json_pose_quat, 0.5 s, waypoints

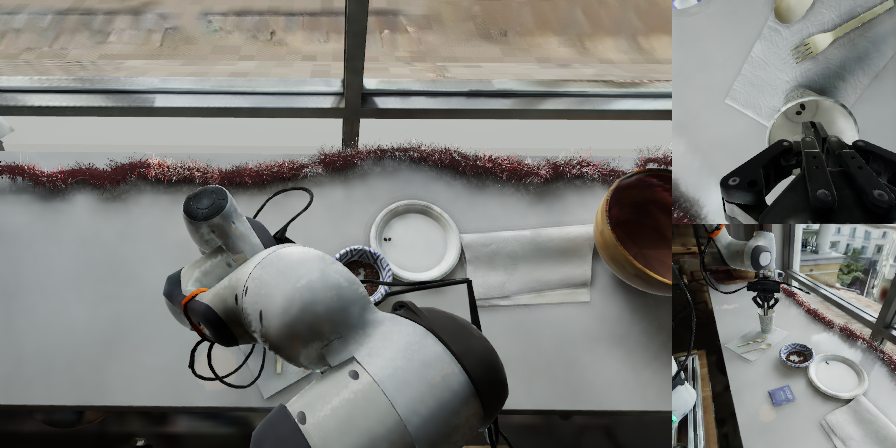R 425 268 108, 0 0 -100, -87 49 0, 8. Camera 82 81 1039, 46 -1 -89, -2 -100 0
{"arm": {"position": [0.425, 0.268, 0.108], "rotation": [0.001, -0.506, 0.862, 0.001], "gripper": 0.008}}

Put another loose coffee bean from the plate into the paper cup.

{"arm": {"position": [0.430, 0.270, 0.097], "rotation": [0.001, -0.504, 0.864, 0.002], "gripper": 0.000}}
